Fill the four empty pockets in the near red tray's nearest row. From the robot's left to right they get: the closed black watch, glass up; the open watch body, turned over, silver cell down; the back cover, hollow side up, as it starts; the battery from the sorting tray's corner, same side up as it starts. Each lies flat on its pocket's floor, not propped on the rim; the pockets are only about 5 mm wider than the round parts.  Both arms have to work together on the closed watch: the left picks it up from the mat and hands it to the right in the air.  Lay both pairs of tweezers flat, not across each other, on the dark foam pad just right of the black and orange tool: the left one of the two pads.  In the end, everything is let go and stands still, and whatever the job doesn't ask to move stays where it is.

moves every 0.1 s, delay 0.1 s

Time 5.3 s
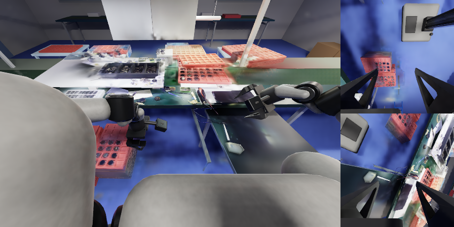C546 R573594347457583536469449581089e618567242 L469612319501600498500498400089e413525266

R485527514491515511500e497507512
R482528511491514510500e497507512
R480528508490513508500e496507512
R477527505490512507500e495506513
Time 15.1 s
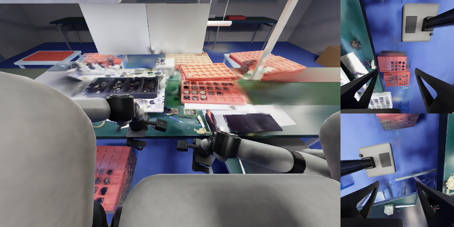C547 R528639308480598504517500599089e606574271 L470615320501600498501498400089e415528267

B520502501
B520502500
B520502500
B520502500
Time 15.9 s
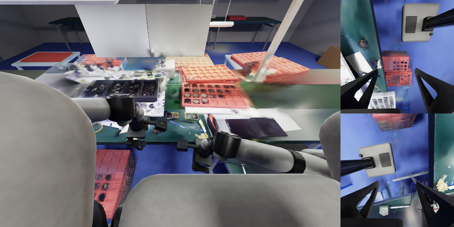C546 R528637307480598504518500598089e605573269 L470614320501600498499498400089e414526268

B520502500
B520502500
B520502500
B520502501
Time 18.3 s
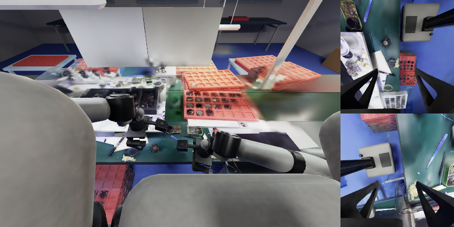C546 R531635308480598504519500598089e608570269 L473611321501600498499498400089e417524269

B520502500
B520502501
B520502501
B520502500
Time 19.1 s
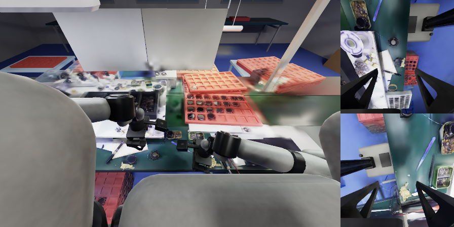C547 R531638308480598504517500598089e609574271 L473615321501600498500498400089e417527268

B519502500
B520502500
B520502501
B520502501
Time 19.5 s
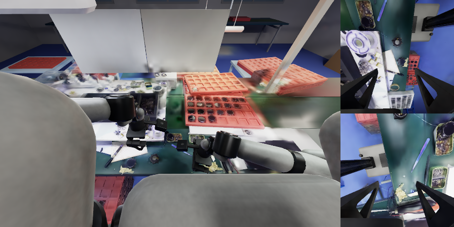C545 R529636310480598504517500599089e607572273 L471612322501600498501498400089e416525269

B520502500
B519502500
B519502501
B519501500
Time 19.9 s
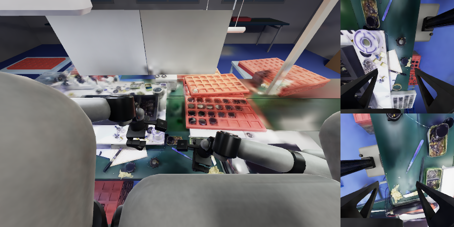C546 R526637311480598504517500599089e604573274 L468614324501600498500498400089e413526271

B519501500
B520501500
B520502501
B520502501
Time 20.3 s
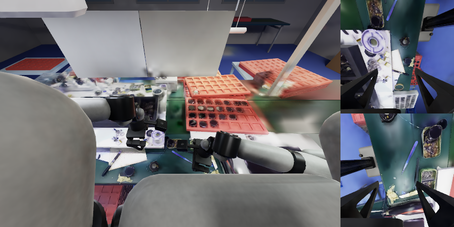C546 R528637307480598504517500599089e606573270 L470614319501600498500498400089e415526266

B520502500
B519502500
B519502500
B514502500
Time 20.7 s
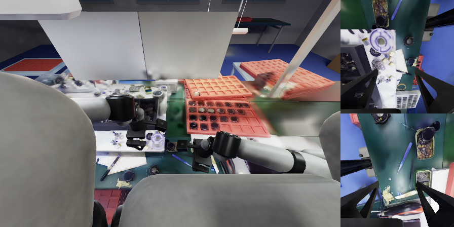C545 R528637309480598504517500599089e607573272 L470613321501600498500498400089e415526268

B509501500
B505501500
hold
hold
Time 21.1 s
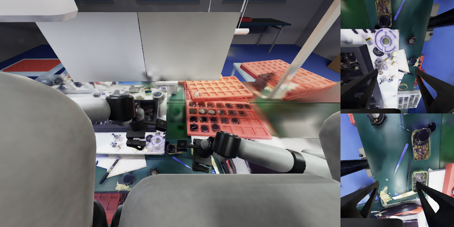C546 R529637306480598504517500599089e608573269 L471613318501600498500498400089e416526265

hold
hold
R497502502500502501482
R494504503500504502482
R487510505501509503473
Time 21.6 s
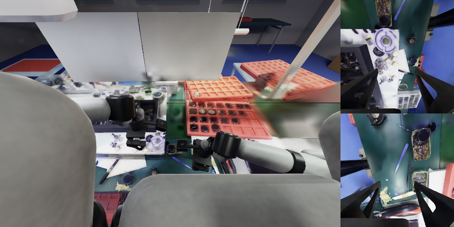C546 R528638306478598504519500598069e606576267 L471613318501600498500498400089e416526265

R482515507502514504484
R478520507502517506472
R477521506501517506483
R478521506501516506486e469536478
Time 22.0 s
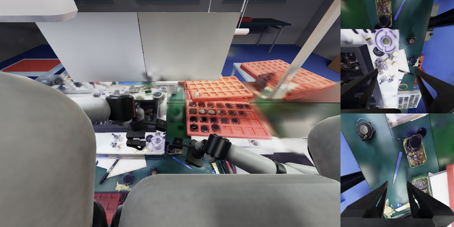C546 R521644309474596512538499592033e598589261 L471613318501600498500498400089e416526265

R479520506501515505500
R485519504501511504500
R488518502500507503500
R494515503501503502500
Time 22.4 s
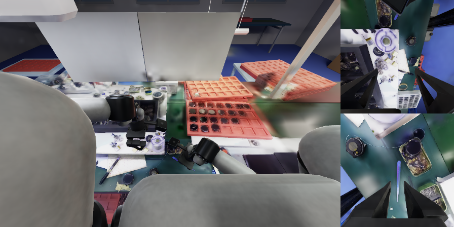C546 R515652311471594517553501585030e589599254 L471613318501600498500498400089e416526265

R497513503
R499509503
R500508503
R499506503
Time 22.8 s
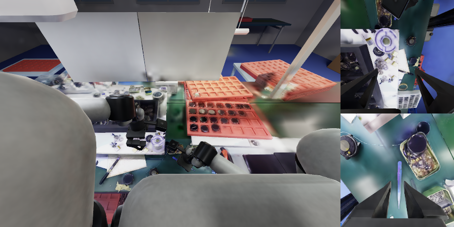C546 R515656311471594517553501585030e587601252 L471613318501600498500498400089e416526265

R499505503
R499503503e501498503
R499502504e501497504
R499501503
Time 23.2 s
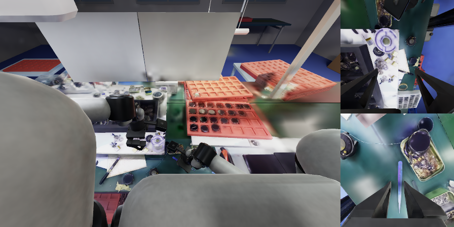C546 R514658310470594517553502585030e587601252 L471613318501600498500498400089e416526265

R500500505
R500500504
R500500504
R500500504
R500500504
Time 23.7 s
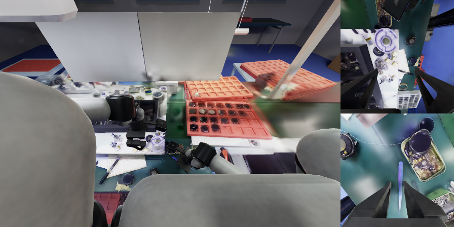C546 R514658311470594517553501585030e587601252 L471613318501600498500498400089e416526265

R500500503
R500500503
R500499503
R500500503
R500500503
R501500503
R501500502
R501500502
R501500502
R501499502
R500500502
R501500502
R501500502
R500501502
R500501502
R501501502
R501502502
R500501502
R501501502
R501502502
R501501502
R501501502
R501501502
R500501502
R501501502
R501501502
R501502502
R501501502
R501501502
R501501502
R501500502
R500499502
R501499502
R501499502500500499470
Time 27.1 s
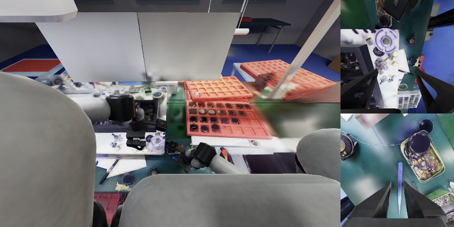C546 R514658311470594517553501585030e587601252 L471613318501600498500498400089e416526265

R501499502500500499470
R500499500500500500484
R500499500500500500493
R500499500500500500493
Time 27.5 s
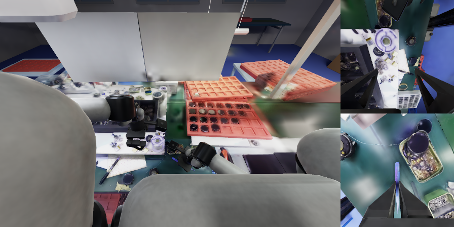C546 R514658312471594518553501585007e587601253 L471613318501600498500498400089e416526265

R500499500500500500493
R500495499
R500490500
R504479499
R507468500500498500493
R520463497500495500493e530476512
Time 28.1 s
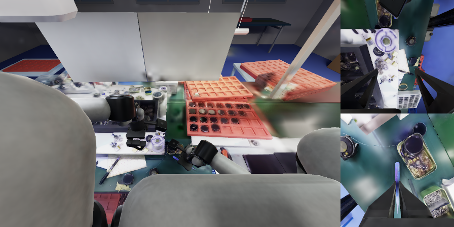C546 R516651312471594519553499585007e592597254 L471613318501600498500498400089e416526265

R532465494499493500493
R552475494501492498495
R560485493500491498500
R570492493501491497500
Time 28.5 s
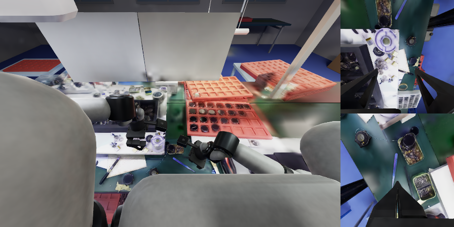C546 R530642308466593512543504590000e606583258 L471613318501600498500498400089e416526265

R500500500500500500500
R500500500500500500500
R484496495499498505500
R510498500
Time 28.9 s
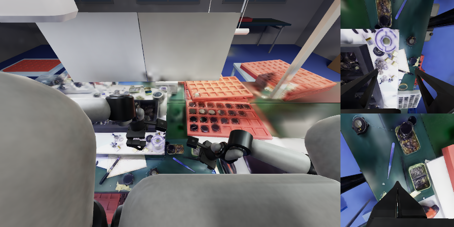C546 R537641308467594513540501592000e615569260 L471613318501600498501498400089e416526265

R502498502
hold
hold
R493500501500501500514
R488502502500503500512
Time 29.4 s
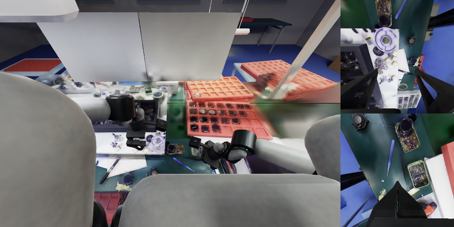C546 R536641309467593514541500591006e613572260 L471613318501600498500498400089e416526265

R476507503499506498522
R468512502498509496513e465544514
R459513501498509498510e456548512
R460513501498507498500
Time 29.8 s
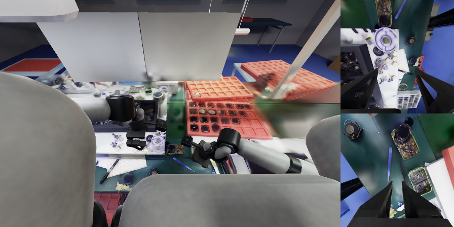C546 R524646310473595516551499586024e603584263 L471613318501600498500498400089e416526265

R470514504499505499500
R476517499498503499500
R488513500
R492509497
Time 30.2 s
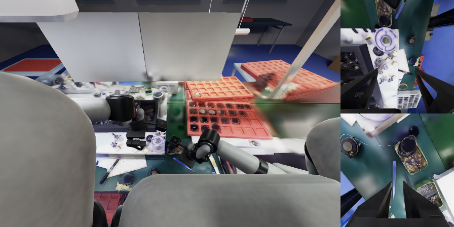C546 R516650312475595517555499584025e593593264 L471613318501600498500498400089e416526265

R497505497
R499503497e498503495
R499500497e498503495
R498500495
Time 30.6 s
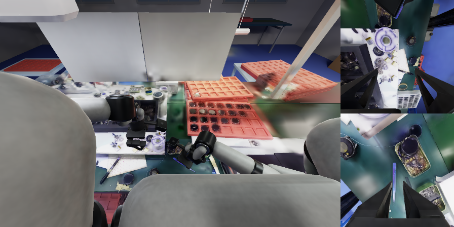C546 R516653312476596517554499584025e591594264 L471613318501600498500498400089e416526265

R499499496
R500499497
R500499498
hold
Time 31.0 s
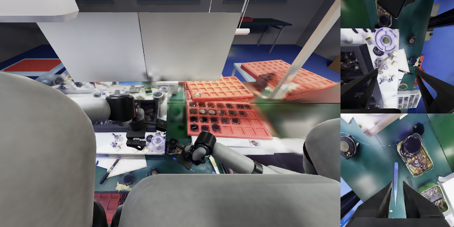C546 R516652312476596517554499584025e591594263 L471613318501600498500498400089e416526265

hold
hold
hold
hold
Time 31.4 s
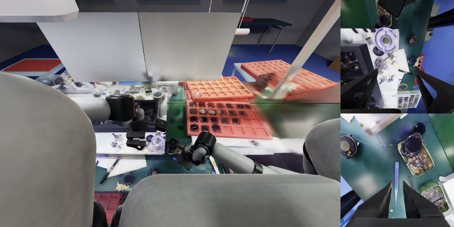C546 R516652311476596516554499584025e591595263 L471613318501600498500498400089e416526265

hold
R500501500
R499503500
R499507500499500499500
R498510500499500499500
R498512500499500498500
R498510501
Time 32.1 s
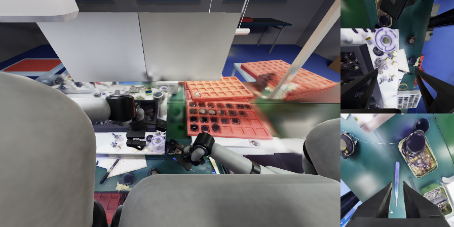C546 R516656311478597514554500584025e590595263 L471613318501600498500498400089e416526265

R498506502
R498505502
R498503502e498502497
R498502502e498503496
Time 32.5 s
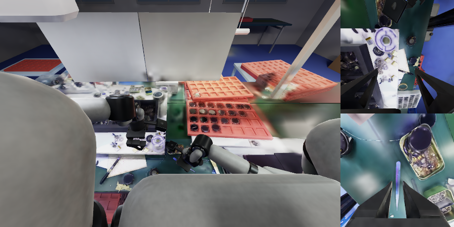C546 R516658311479597515554499584025e589596263 L471613318501600498500498400089e416526265

R498501500
R498501499
R498501499
R498501499
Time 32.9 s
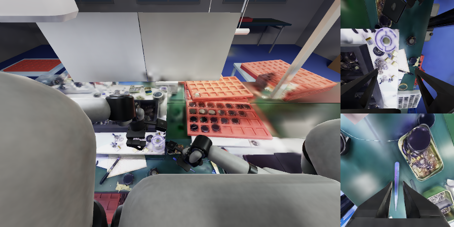C546 R516658311479597515554499584025e589596263 L471613318501600498500498400089e416526265

hold
R498499499
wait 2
R499500500500500500475
R499499500500499500475
R502499503501500500487
R503499503501500499493
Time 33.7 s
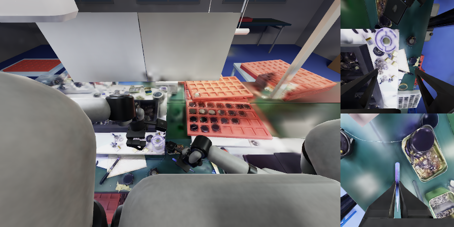C546 R515658310478596514554500584007e588596263 L471613318501600498500498400089e416526265

R501499502500500500493
R501499502500500500493
hold
hold
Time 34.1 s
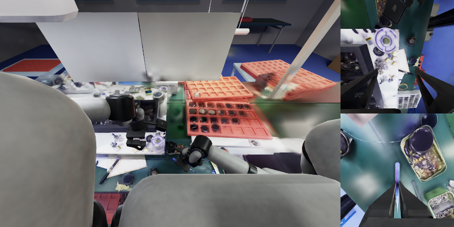C546 R515658311478596514554500584007e588596263 L471613318501600498500498400089e416526265

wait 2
R500498500
R500497500
R500493500
R501489500
R504480500500499499493
R508473499
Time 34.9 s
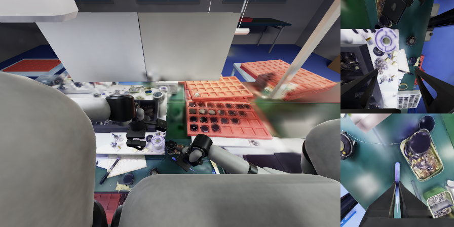C546 R515655310477596513553501585007e590595263 L471613318501600498500498400089e416526265

R521466498501496499493
R533464497501494499493
R552474494500492497493
R561483493500491497493
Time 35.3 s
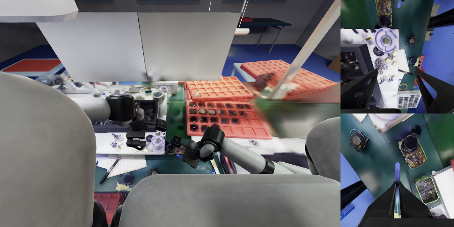C546 R528642309475596512545500589007e604579263 L471613318501600498500498400089e416526265

R568492492500490497493
R569496490500490498493
R572498490500491497493e532405483
R572498489500491497493e518411481
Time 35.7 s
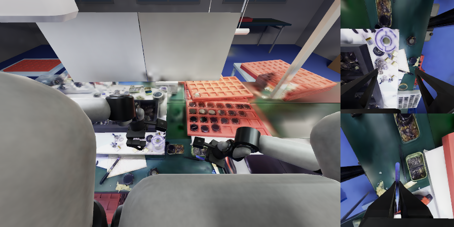C546 R550640306473596509533501594007e619553259 L471613318501600498500498400089e416526265

R572496494501491497493
R574497496501491496493
R570498490500491498493
R569498489500492498493
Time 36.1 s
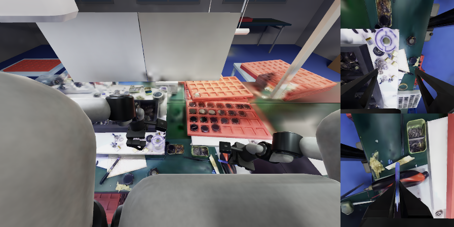C546 R575639303472596506520500598007e622528252 L471613318501600498500498400089e416526265

R571498490500492498493
R568498490499491498493
R565503489499491498493
R562506489499491499493
